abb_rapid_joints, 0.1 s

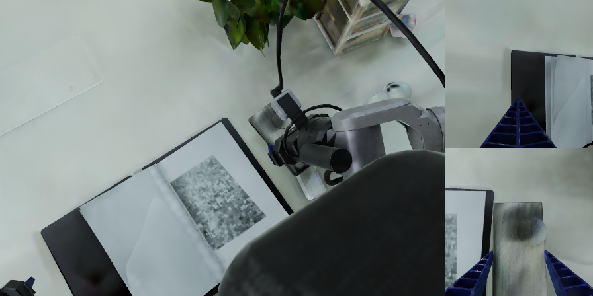R joints -22 -65 55 -132 -16 69 -19, 302 -228 75, 49 3 -87, 8 -100 1, 76. L joints 7 36 20 -113 59 81 87, 320 346 111, 43 -29 -86, 3 -94 34, 0. Camera 151 29 896, 24 -15 -96, -54 -84 0
T_ROB_R: MoveAbsJ [-22.2,-64.6,55.2,-131.8,-16.3,69.2,-19.3], vmax, fine, tool0;
T_ROB_R: g_MoveTo 75.9;
T_ROB_L: MoveAbsJ [6.8,35.6,20.3,-112.5,59.1,80.8,87.1], vmax, fine, tool0;
T_ROB_L: g_MoveTo 0.0;

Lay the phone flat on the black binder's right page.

T_ROB_R: MoveAbsJ [-25.1,-49.3,57.9,-131.8,-10.7,84.0,-17.8], vmax, fine, tool0;
T_ROB_R: g_MoveTo 34.8;
